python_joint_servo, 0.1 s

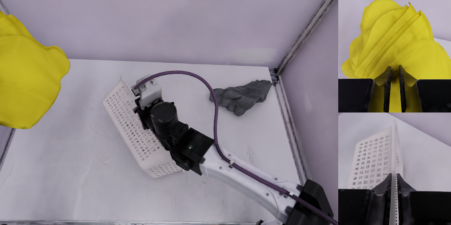R joints 49 96 76 5 19 0, 376 50 270, 84 48 -25, 51 -85 8, 7. L joints 12 89 127 -58 -2 0, 375 394 479, 92 22 -33, 23 -97 0, 9. Camera 12 9 860, 49 -6 -87, -3 -100 5
right.servo_j([0.859, 1.671, 1.321, 0.079, 0.332, 0.003])
right.gripper.move(0.007)
left.servo_j([0.206, 1.545, 2.214, -1.011, -0.030, 0.006])
left.gripper.move(0.009)

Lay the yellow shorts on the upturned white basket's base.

right.servo_j([0.739, 1.620, 1.273, 0.104, 0.085, 0.165])
right.gripper.move(0.000)
left.servo_j([0.209, 1.543, 2.211, -1.006, -0.028, 0.003])
left.gripper.move(0.000)
